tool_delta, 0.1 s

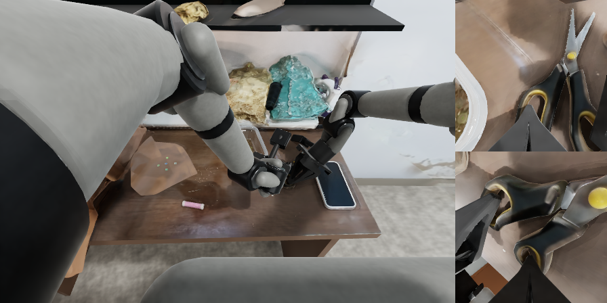R 184 510 380, -61 74 -28, 77 64 3, 0. L 138 511 423, 37 69 63, 86 1 -51, 0. Base. Camera 527, 0 72 69, 100 -1 0

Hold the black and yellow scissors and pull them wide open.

R495506496500500500500 L496498496499499501500
